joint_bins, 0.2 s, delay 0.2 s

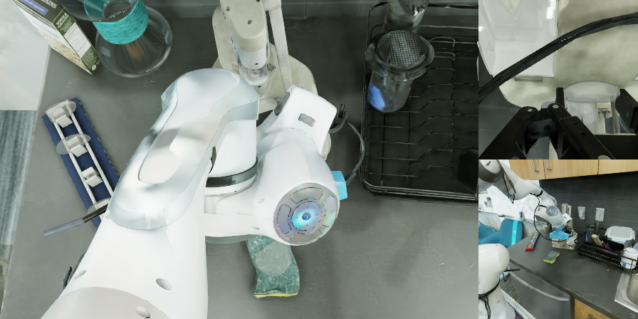R joints 49 25 -43 -122 109 162 -104, 663 47 92, 64 19 -74, -28 96 0, 58. Camera 323 -10 888, 31 11 -95, 3 -99 -10

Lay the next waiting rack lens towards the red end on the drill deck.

129 126 128 127 122 130 134 235
